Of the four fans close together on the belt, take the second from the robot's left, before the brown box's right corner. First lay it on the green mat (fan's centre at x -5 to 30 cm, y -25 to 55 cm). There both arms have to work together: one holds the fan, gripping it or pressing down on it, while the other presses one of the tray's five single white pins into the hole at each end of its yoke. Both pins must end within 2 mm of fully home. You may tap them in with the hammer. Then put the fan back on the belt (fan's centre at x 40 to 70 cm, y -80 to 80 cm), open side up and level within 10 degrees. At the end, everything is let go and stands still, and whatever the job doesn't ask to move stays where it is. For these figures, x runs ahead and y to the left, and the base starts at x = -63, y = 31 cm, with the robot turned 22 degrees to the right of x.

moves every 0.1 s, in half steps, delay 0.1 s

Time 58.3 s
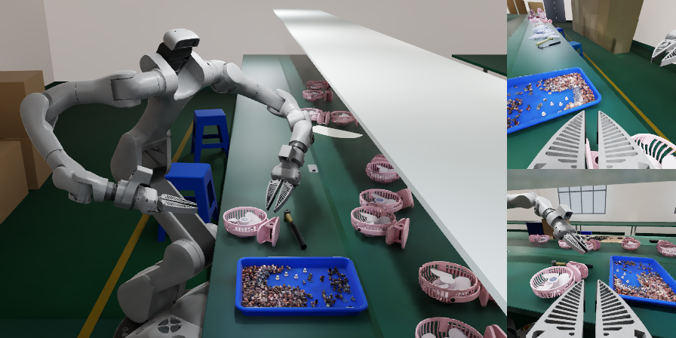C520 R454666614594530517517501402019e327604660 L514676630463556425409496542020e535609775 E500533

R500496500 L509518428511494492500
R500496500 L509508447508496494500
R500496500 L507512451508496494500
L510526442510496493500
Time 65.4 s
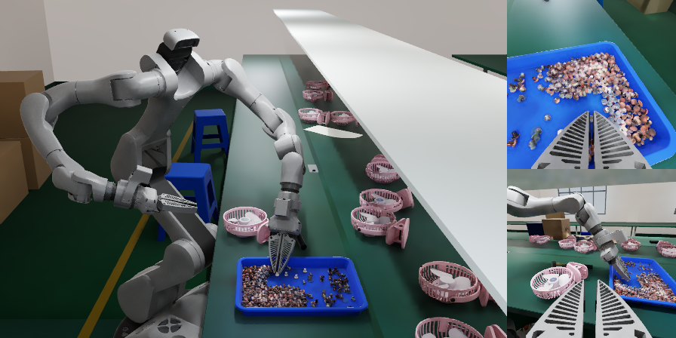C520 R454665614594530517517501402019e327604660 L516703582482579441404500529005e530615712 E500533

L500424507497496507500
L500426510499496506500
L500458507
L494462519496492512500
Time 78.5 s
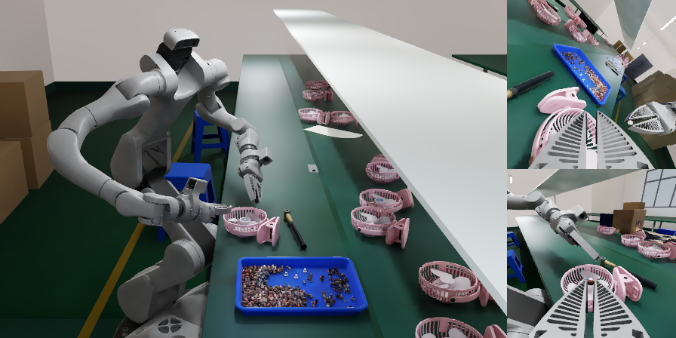C520 R478678638557535574579501439010e358623613 L502681661510540409432436464015e460624814 E500533

R486528490498494501500e514500488 L508510519515498465500
R493520486 L506508520515498465500
R493520490 L506510520514498468500
R493524493 L506510520514498468500
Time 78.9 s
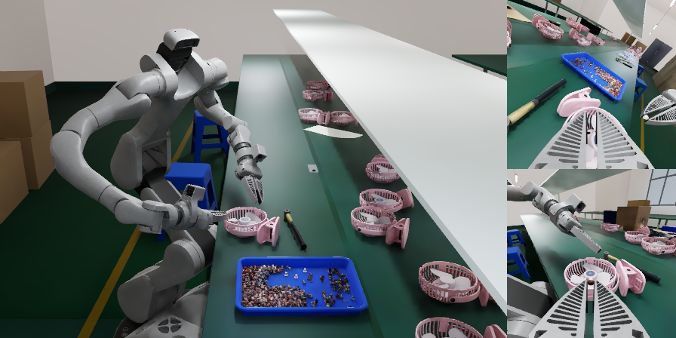C520 R475684636555535576581501441010e360624612 L504684665523547415419460456015e459620817 E500533

R495518496 L508510519516498470500
R498514497e508494490 L505506514512498475500
R496512498e507490485 L504504509508500480500
R502506492 L503504508506500484500
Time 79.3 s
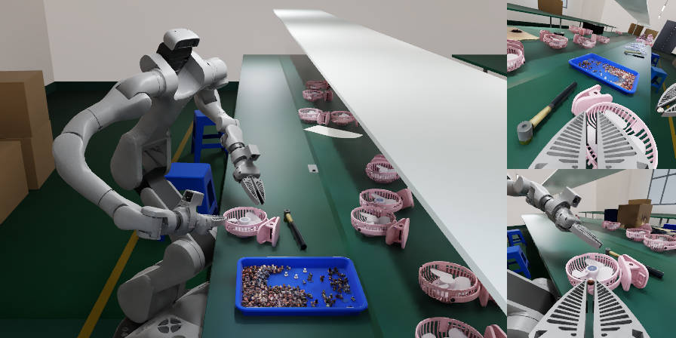C520 R474687636555536576581501441010e360625612 L506686669534549420414481452015e459618818 E500533

R501506494 L503504508507500485500
R501506497 L501506509506498488500
R499506498 L500504507505500489500
R497508499 L502504506505500489500
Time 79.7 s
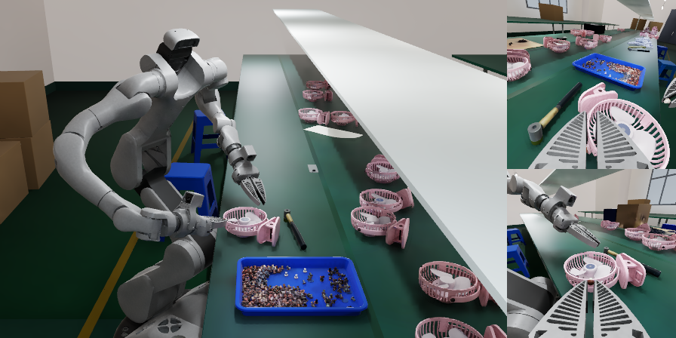C520 R475688635555535575580501441010e361625611 L507686671539549422413491451015e460618818 E500533

R496508501e506496491 L502506506505500489500
R497506502e503494491 L499504503503500493500
R502500496
R503500498
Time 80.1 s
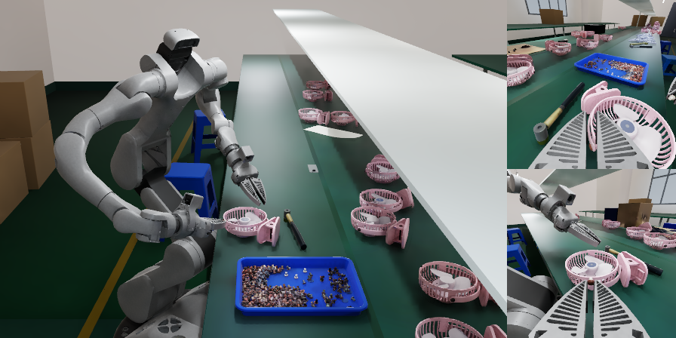C520 R474689635555536576581501441010e361624610 L507687672541549423413497451015e460618818 E500533

hold
hold
hold
hold
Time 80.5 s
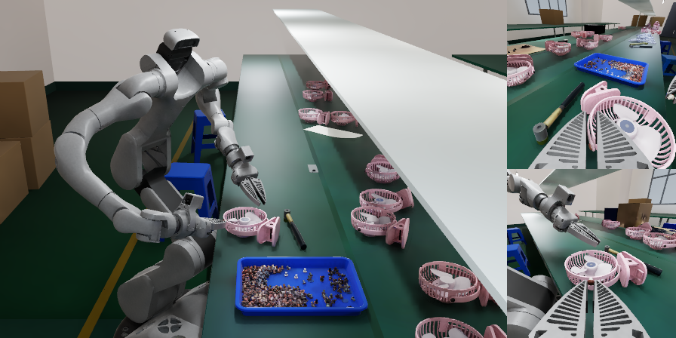C520 R474689635555536576581501441010e362625611 L507687672541549423413497451015e460619818 E500533

R501514502 L506508491
R503528505502498499500 L509518482502500496500
R503534505 L510524483
R508528502499498496500 L511522488
R505524504 L509520492
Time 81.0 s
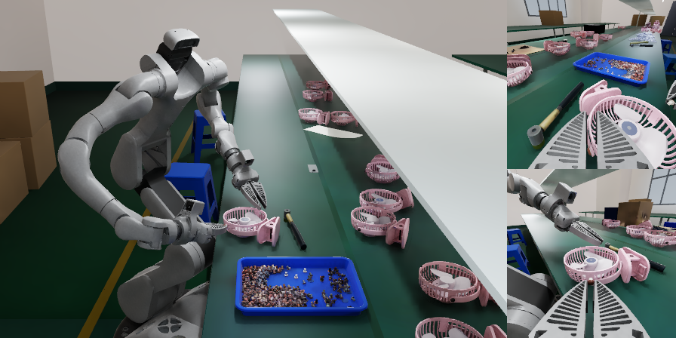C520 R475695636555534576581501441010e364630612 L509691668542549424413498451015e462623815 E500533

R503520505502498499500e515502490 L507518493
R501516504e513494484 L504514495502500499500
R508506487 L502510496
R505506494 L503510498
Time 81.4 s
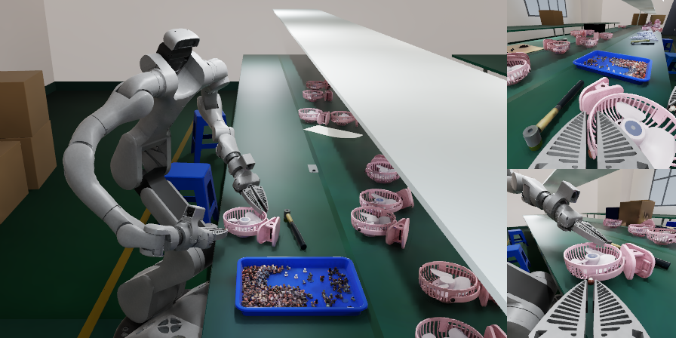C520 R475698637554533577581501442010e367632612 L509694667542549424413499451015e462626813 E500533

R501510502501500497500 L502510499
R498512504 L501510497
R496514505e508494487 L501508497
R498510504e506488481 L503504498
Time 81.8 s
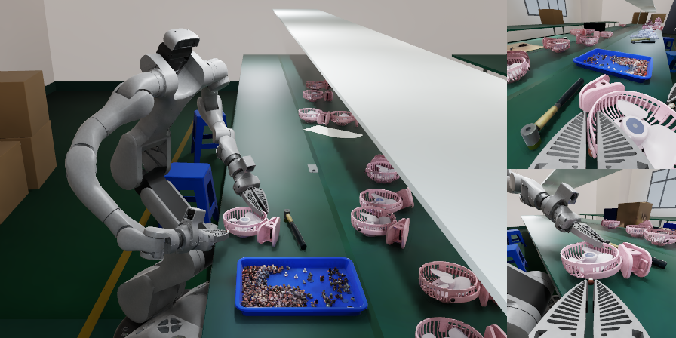C520 R475701638555532577581501442010e368633613 L510696667542549424413499451015e462627813 E500533

R505498487
R503496493
hold
hold
